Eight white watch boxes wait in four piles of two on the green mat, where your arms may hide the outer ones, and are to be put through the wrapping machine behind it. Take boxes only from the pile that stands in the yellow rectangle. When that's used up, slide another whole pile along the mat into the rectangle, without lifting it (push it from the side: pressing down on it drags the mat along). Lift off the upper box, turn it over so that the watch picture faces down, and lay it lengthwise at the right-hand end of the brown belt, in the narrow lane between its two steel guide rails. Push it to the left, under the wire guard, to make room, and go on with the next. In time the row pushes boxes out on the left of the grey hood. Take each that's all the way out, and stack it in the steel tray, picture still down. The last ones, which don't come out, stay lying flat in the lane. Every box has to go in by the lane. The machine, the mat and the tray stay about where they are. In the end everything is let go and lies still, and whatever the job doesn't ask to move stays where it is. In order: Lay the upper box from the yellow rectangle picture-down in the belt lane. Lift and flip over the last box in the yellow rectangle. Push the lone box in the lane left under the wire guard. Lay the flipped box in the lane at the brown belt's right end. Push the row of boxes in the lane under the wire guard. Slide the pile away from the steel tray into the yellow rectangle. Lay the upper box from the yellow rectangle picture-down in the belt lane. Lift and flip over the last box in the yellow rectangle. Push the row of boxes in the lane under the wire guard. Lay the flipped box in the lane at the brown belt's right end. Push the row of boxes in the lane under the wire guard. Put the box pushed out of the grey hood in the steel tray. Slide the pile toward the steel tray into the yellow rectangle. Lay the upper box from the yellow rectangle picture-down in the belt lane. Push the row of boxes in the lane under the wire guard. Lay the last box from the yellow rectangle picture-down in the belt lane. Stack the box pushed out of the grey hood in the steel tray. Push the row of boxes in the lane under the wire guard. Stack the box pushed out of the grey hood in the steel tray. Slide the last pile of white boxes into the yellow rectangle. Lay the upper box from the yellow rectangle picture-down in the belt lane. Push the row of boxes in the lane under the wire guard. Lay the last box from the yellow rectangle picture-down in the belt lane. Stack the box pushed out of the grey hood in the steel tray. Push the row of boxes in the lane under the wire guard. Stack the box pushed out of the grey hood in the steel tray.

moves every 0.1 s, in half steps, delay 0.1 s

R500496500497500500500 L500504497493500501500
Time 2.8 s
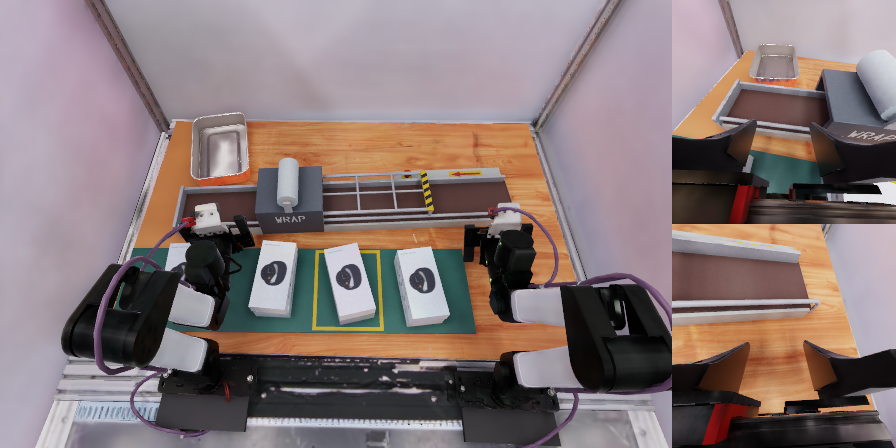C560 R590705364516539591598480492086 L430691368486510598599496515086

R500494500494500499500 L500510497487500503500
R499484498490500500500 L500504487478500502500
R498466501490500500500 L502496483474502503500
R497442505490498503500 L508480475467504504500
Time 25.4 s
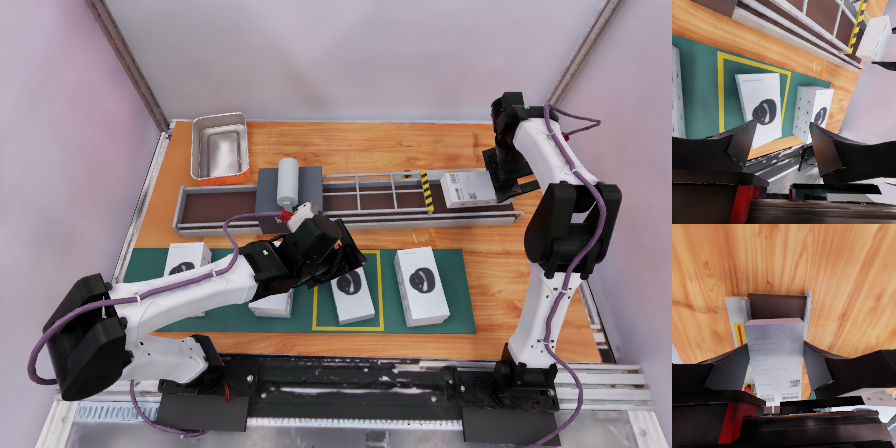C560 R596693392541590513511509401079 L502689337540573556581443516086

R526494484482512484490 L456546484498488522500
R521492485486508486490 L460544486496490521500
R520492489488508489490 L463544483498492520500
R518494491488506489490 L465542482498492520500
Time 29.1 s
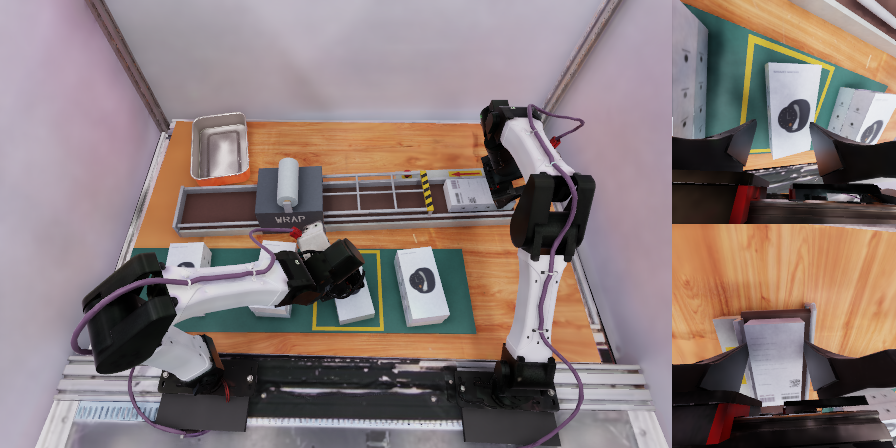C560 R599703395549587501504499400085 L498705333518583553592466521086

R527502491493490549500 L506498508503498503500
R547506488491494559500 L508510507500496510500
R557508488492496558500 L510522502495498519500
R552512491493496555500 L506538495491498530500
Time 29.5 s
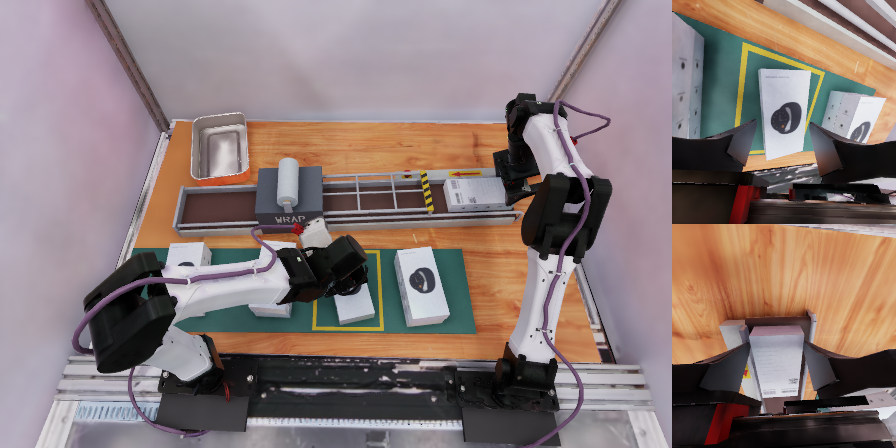C560 R606701396534594502506500400085 L501702336519581556591464521086

R528524493495494545500 L497546490487500541500
R507532499497494538500 L490542488486500547500
R487534493498496532460 L487534487485500548500
R478528495498498530460 L484530487485500548500
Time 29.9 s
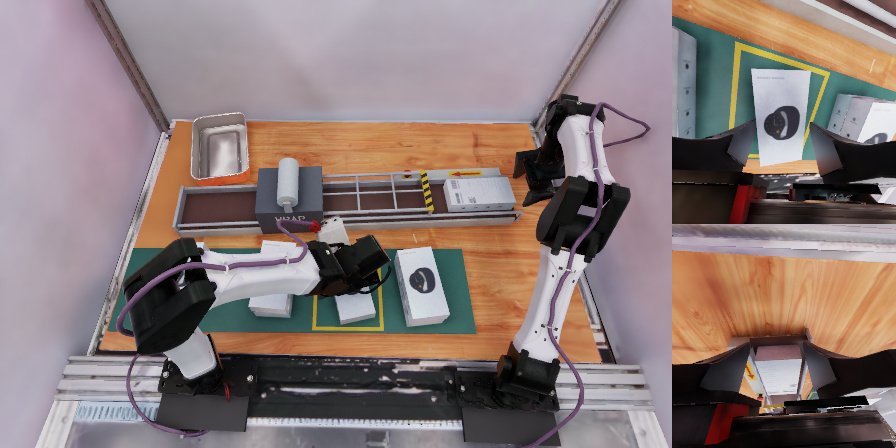C560 R615703396518598501504500400080 L504706337506584553595480522086

R472510500502500522461 L480528488487502544500
R467498501504502517489 L478526489489502540500
R462498500504502515493 L467522485491502528481
R455498498504504515500 L461518483493502516481
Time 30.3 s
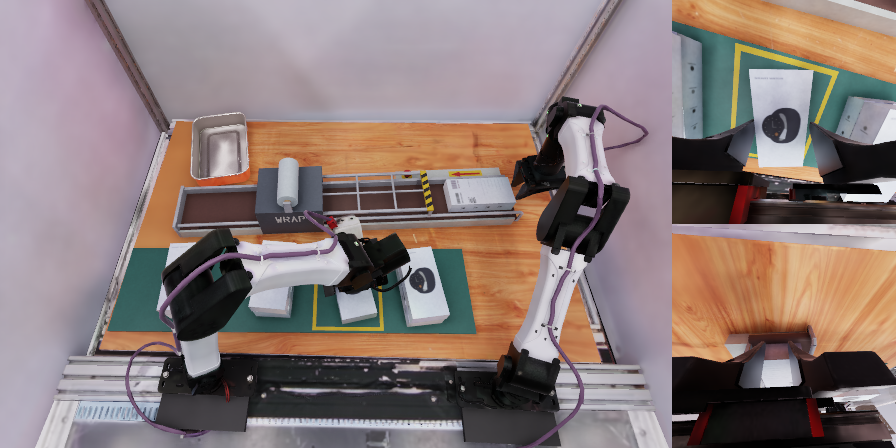C560 R613704396511599501504501400037 L505708337492586550598496522084

R447498494503504516500 L458516483493502511486
R439486501505502516500 L455516482493502511489
R434474504508502514500 L460508479492502509489
R426474503508502517500 L464502475491502508489
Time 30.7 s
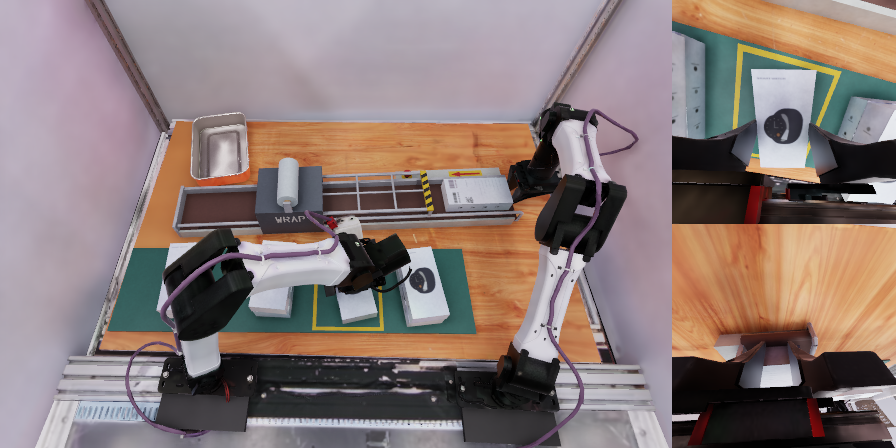C560 R609707395509600499503498400036 L504708337492586550598497522079

R412478499507504518500 L471486477493504501490
R403478498505504519500 L476468480494506492490
R397478496505506519500 L493452488494508479490
R389476497505506519500 L509442492493514469490
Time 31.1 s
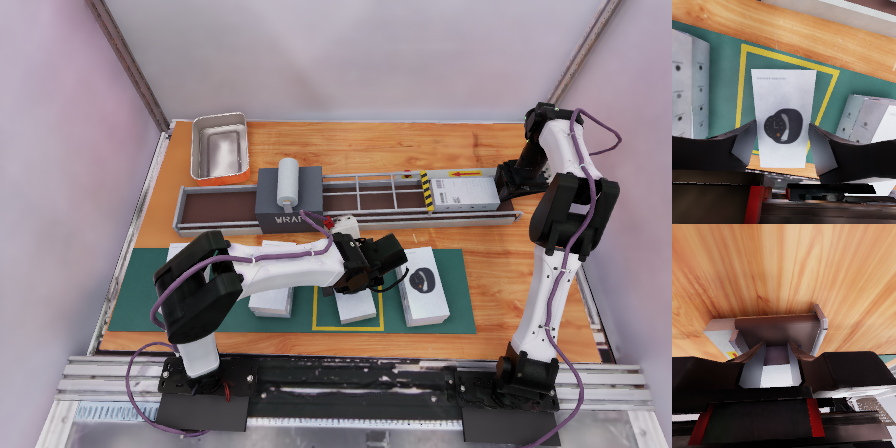C560 R600707395506600499504499400036 L504704336495586551597493521079

R387480494504506515500 L526448500494518461490
R387478494504506512500 L536456507492522455490
R389478489503506510500 L544462510491524451490
R391480485500506510500 L551462513493526447490
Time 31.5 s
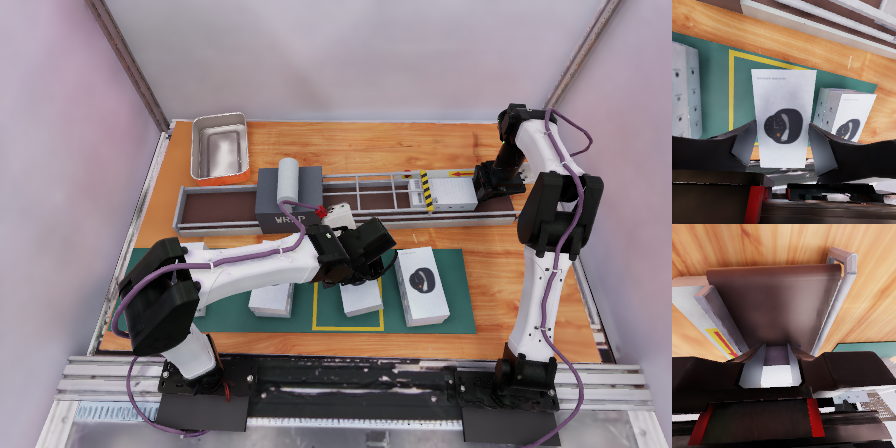C560 R586708395504600499504498400036 L507695338514585550595474517079

R392480487500506510500 L558458515493528444490
R393478491500506510500 L563452514495530440490
R407478490502504512500 L567444516495530437490
R419478488500504510500 L567440516497530436490
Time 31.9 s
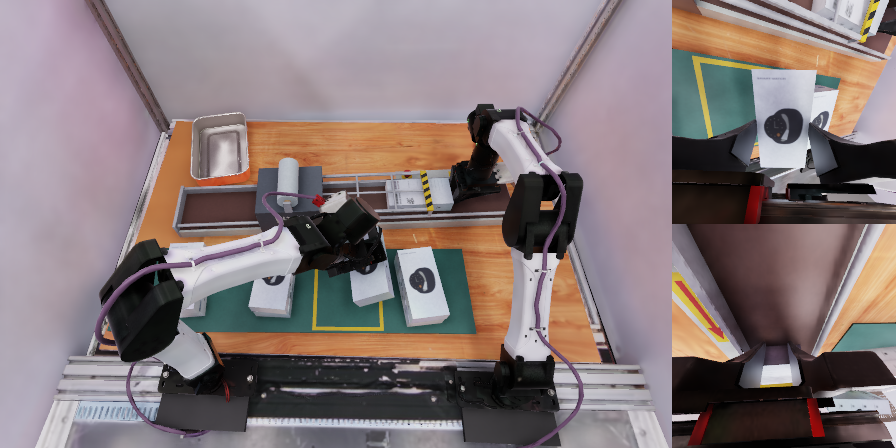C560 R571708394504600499505499400036 L514690342538580546587452512079

R444480491500504510500 L565434514498532434490
R462480492500502510500 L563430511500534433490
R484476500506500508500 L562426509502536432490
R501474507515498506500 L559424509503536431490
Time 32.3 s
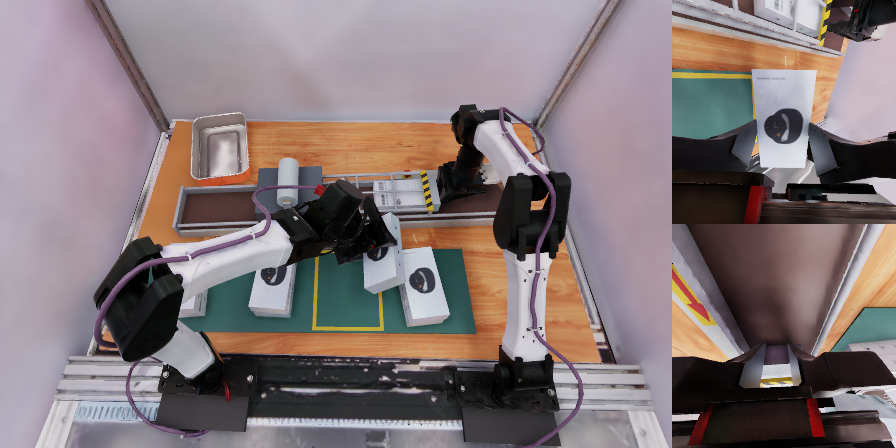C560 R564707394504600499505499400036 L520683347560568541572431507079

R517460517528498503500 L558424508503536431490
R530448522540500499500 L556428506502536429490
R541424526553498499500 L552438507499536432490
R550410527562498497500 L548444505498534434490
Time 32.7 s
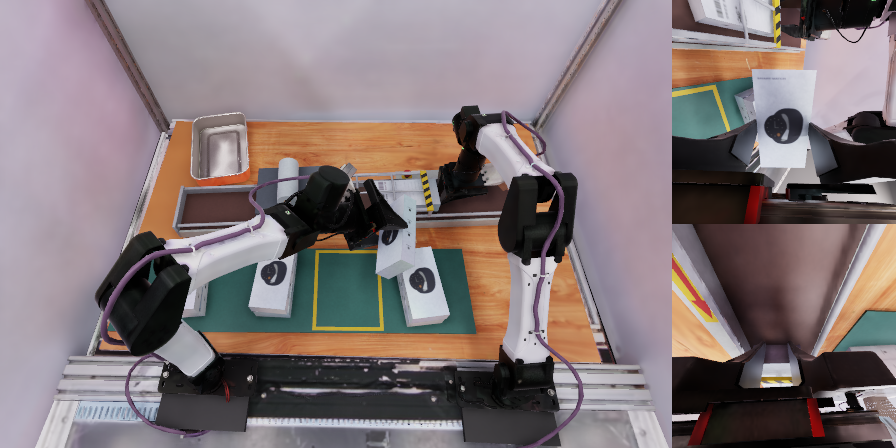C560 R565706394504600506506506400036 L527674352581547536550414500079

R545406518564492500540 L543442506497532436490
R533408506562484501540 L539440504498532434490
R514414492561472505539 L537444504497530438490
R501418482558464508511 L531448506498528440490
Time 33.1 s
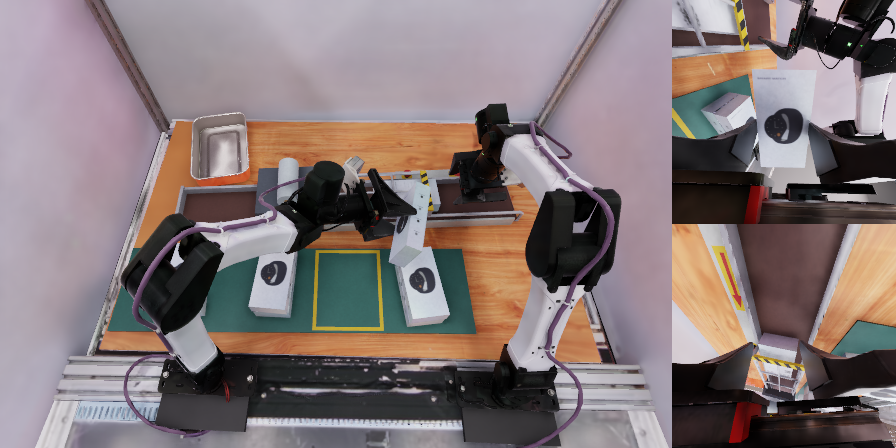C560 R571695392505595530509530405076 L534670356593526528527404501079

R490420472556458512507 L527460504498526453490
R482420468555454514500 L522464505501522460490
R478420464557452516500 L513458500506520469490
R475422459557450516500 L505456493510516477490
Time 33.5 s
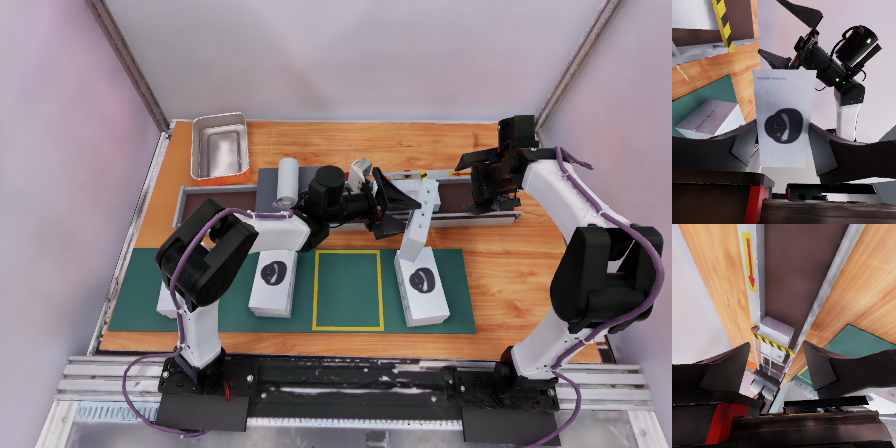C560 R572685386496586550521550416085 L538671359597512521510401507079

R475422456555448514500 L498458491512514483490
R474420454555448514500 L497466490510512487490
R473422450555446514500 L497472493510510490490
R472426446555446514500 L497474493510510490490
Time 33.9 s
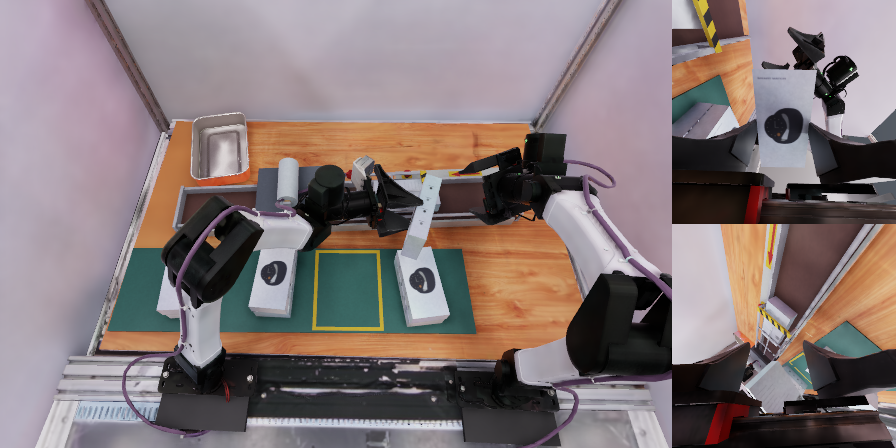C560 R571676378481574565532567433085 L539669359598507519506400506079

R471428441555444514500 L497478493508508491490
R469428440557444513500 L498486494508506494490
R471428439556446512500 L499496496503504497490
R473430437554448513500
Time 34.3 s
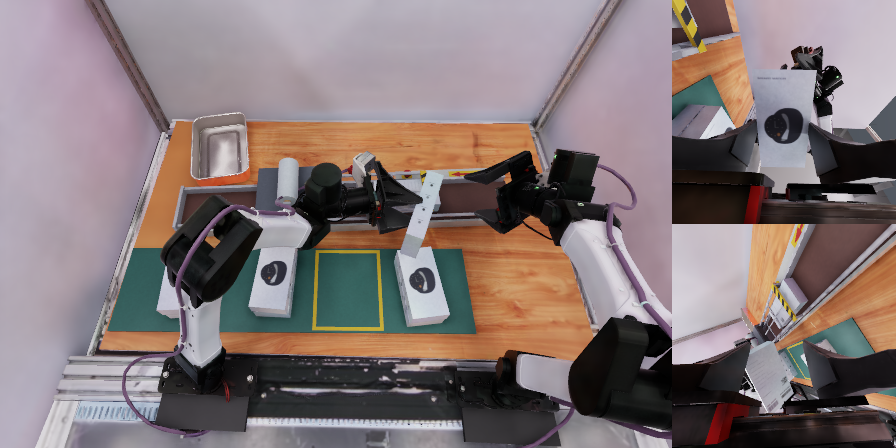C560 R570668370464558573538580455085 L539665358599502516501400502079

R471434451553458514500 L501506502
R467442465549468517500 L500508503
R452460482542478520500 L500506503
R446470497534484524500 L500504503
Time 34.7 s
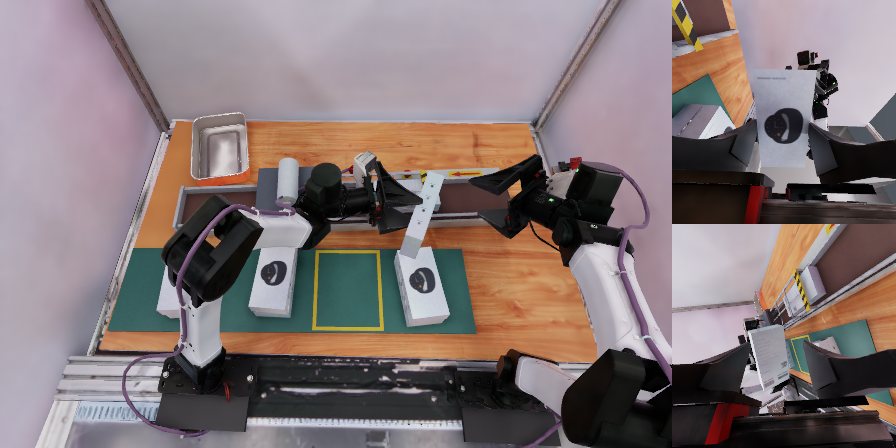C560 R568661364452542577538589476085 L539665358599501515501400502079

R450474505527490524500 L500504503
R453480502522488521500 L500504503
R465484498517490515500 L500506503
R471492493513490513500 L501504502
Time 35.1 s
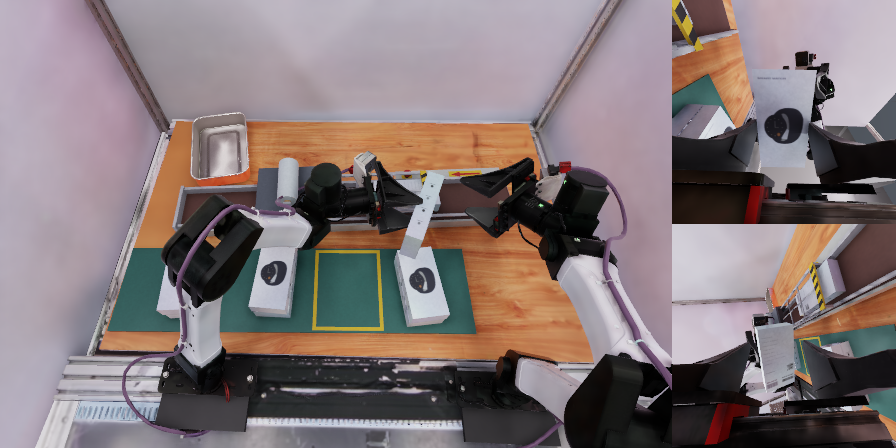C560 R563660365447532579531594483085 L539665358599501515501400502079

R472500491510490510500 L501504502
R474506490508490509500 L501504502
R476508489506490508500
R477508490505492506500
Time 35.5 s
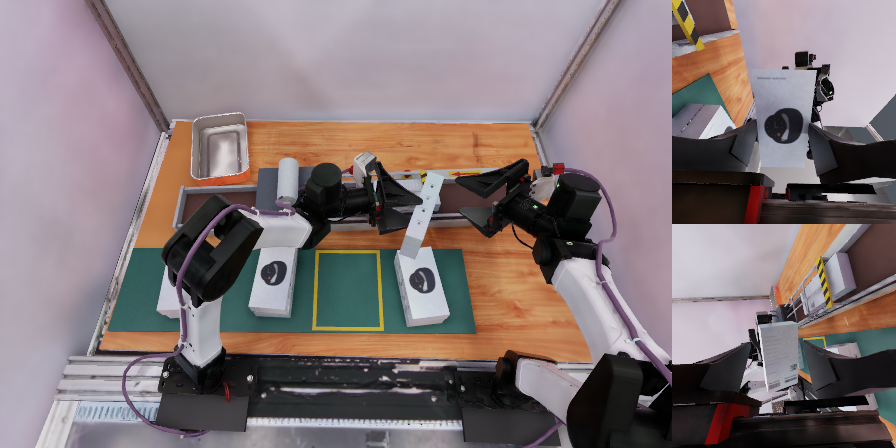C560 R560660365445528578527595485085 L539666358599502515501400502079

R481508489505492506500
R485508491505494503500
R491506492505494503500
R492504493507494502500
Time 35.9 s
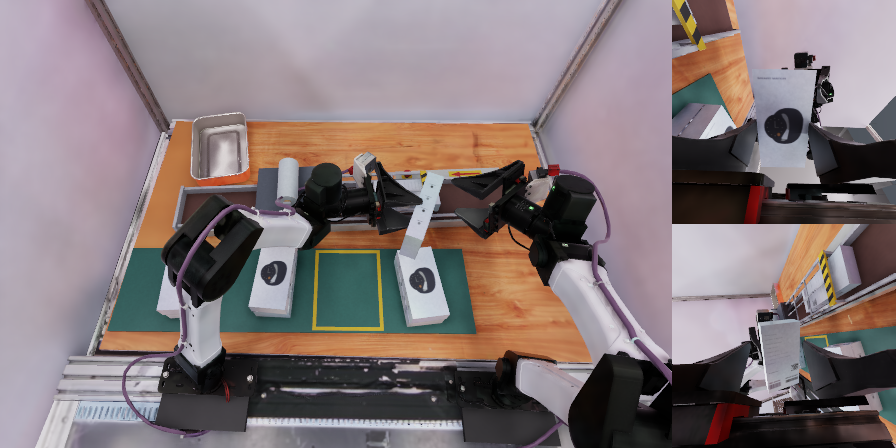C560 R558661364443528578526595485085 L539666358599502515502400503079

R491504492507494502500
R492504493507494502500
R492504493504494502500
R493496495504494502500
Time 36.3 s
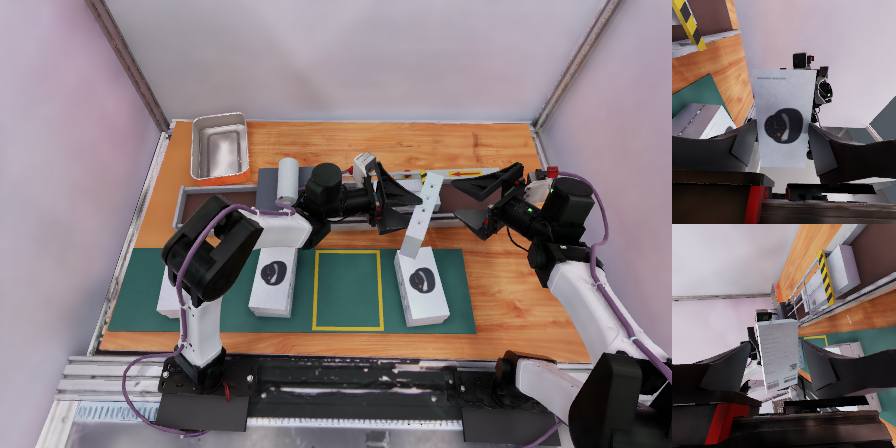C560 R558662364443527578526595485085 L539666358599502515502400503079

R493494495504494502500
R493496495
R496500495
hold
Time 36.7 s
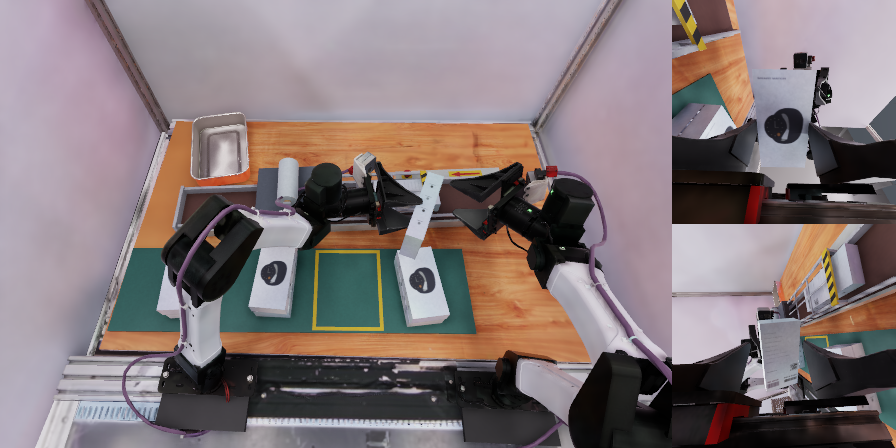C560 R557661364442525577526596488085 L539666358599502515502400503079

hold
hold
hold
R490506500498500504500
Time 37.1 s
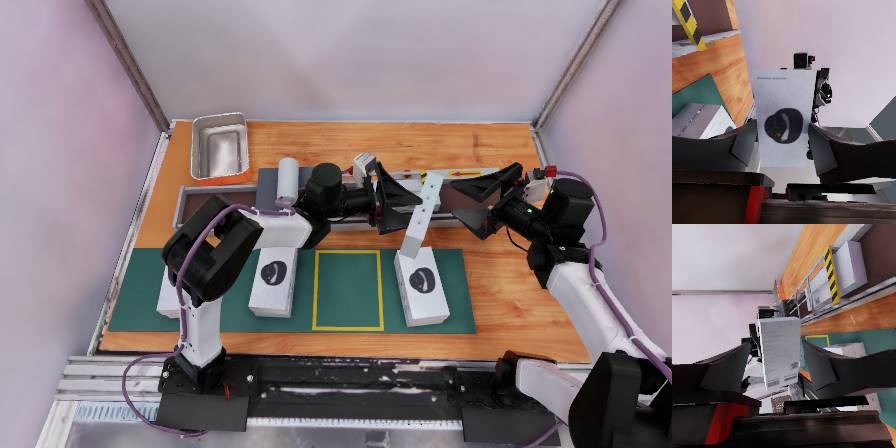C560 R557661363441525577525596489085 L539666358599502515502400503079

R480510501495498507500
R466502509498498507500
R461490519502502506500
R468494521504504502500
R478502520504508499500
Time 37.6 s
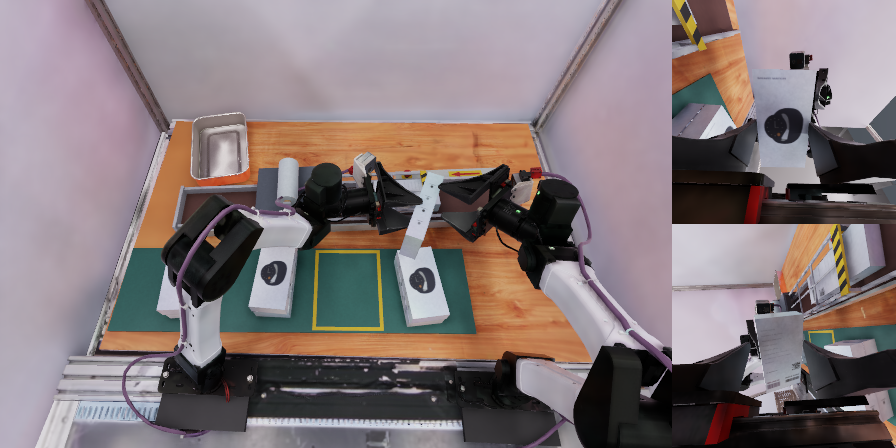C560 R550662363436524573522597487085 L539666358599502515502400503079

R494512518504508499500
R503520513503508497500
R507520512504508499500
R506516511503508500500
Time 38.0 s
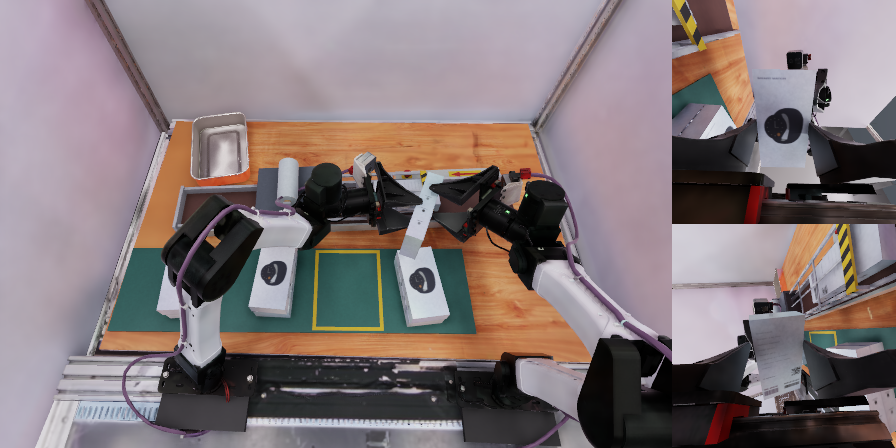C560 R547665363436524573522597487085 L539666358599502515502400503079

R504512512507506505500
R502512512508506507500
R500512513508506514500
R499508511509508518500 L500496500
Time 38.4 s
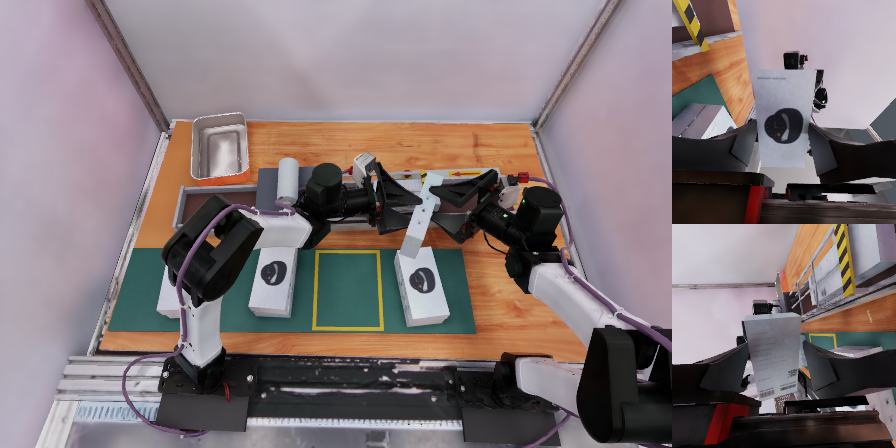C560 R547667364436520574519598489085 L539667358599503516503400503079

R497500513510508522500 L499492498
R496494511511508527500 L499488498
R496488511510506528500 L499488498
R495482509510506528500 L500488497
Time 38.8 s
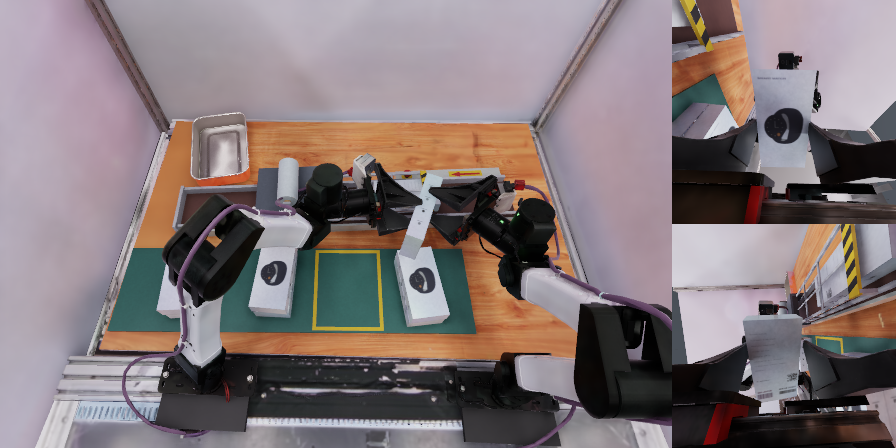C560 R546668365435510575508599493086 L539667359599504516503400504079

R498480510508506519500 L500488497
R501482507507506512500 L500488497
R503484507505506506500 L499492498
R506490508503506503500 L499496498
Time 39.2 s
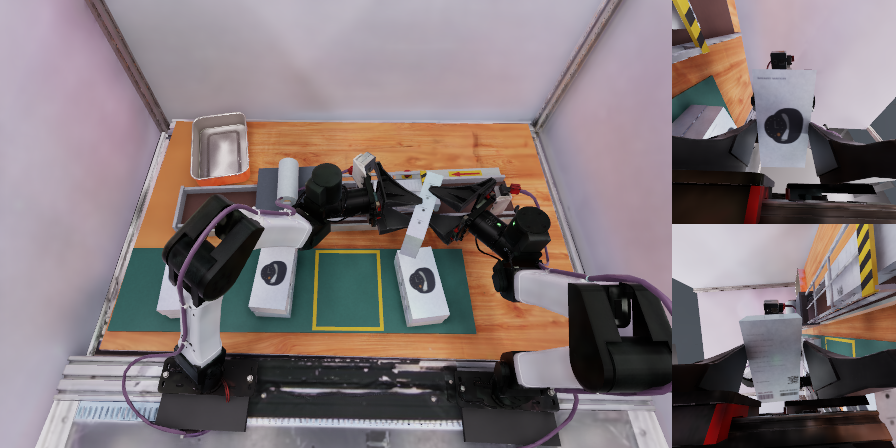C560 R545667365434502575499600496086 L539666359599502516502400502079

R506494508501506502500
R506496508500506500500
R506496508500506500500
R506498508
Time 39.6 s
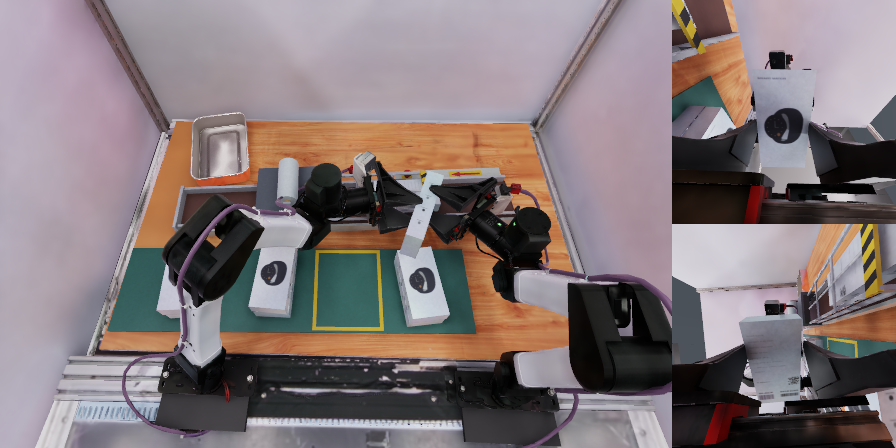C560 R545667365435502576498600496086 L539666358599501516501400501079

R504498505
R503498503
hold
hold
